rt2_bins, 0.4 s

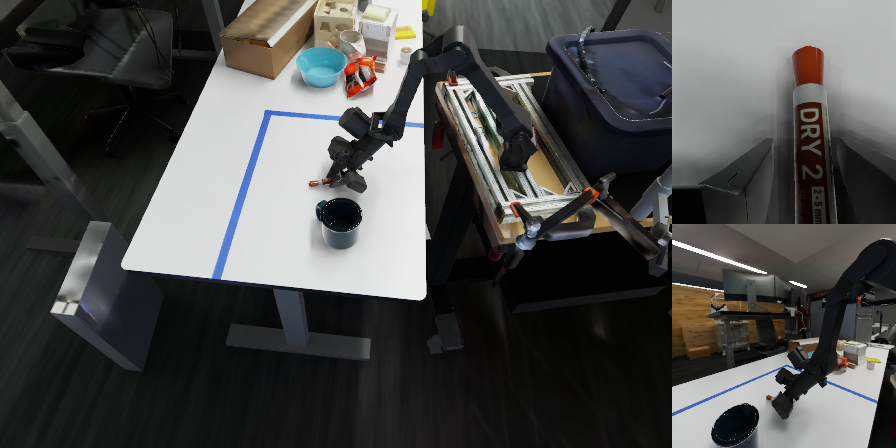R 464 12 14, 63 24 -73, 34 -94 -2, 32. Camera 372 798 909, 6 -58 -81, -99 -10 0

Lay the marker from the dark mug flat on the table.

0 120 125 192 128 129 128 89
